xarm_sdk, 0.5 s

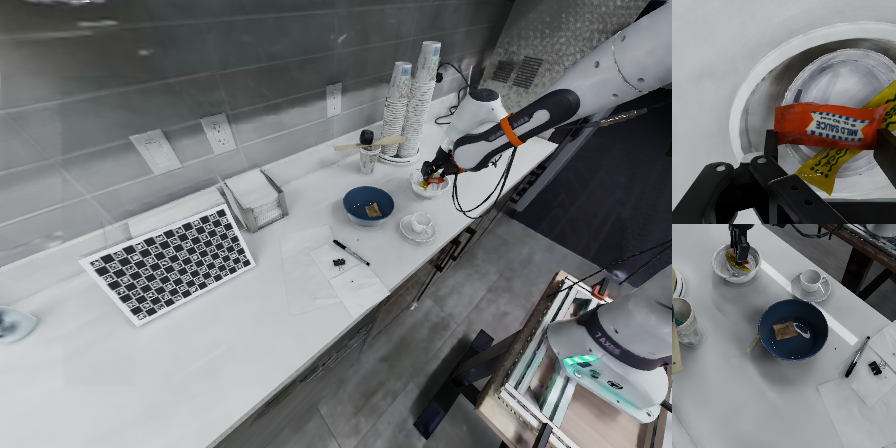R 601 -170 61, 20 -19 -96, 44 89 -8, 66. Camera 274 599 601, 51 -43 -74, -63 -78 1
arm.set_servo_cartesian([600.7, -170.3, 60.9, -175.1, 15.3, 155.1])
arm.set_gripper_position(639)

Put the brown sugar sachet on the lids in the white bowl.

arm.set_servo_cartesian([600.4, -166.7, 62.9, -175.2, 14.8, 154.6])
arm.set_gripper_position(736)
